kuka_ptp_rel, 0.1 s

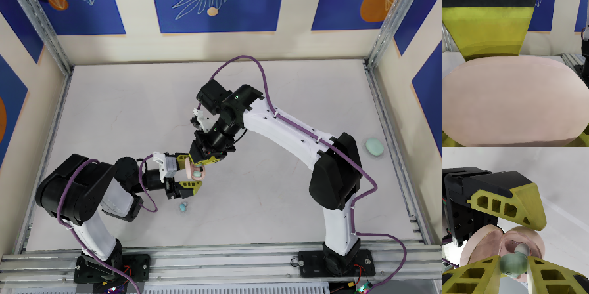R joints 46 113 105 -68 -32 28, 236 59 177, -23 53 -82, 31 -76 -58, 20. L joints -19 99 12 88 62 0, 221 68 139, 15 -99 0, -99 -15 1, 58. Camera -179 -1 959, 51 0 -86, -2 -100 -2

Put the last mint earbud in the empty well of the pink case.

R: PTP_REL {A1 0.00, A2 0.02, A3 0.00, A4 0.00, A5 0.00, A6 -0.15}
R: GRIP(32.6)
L: GRIP(47.5)
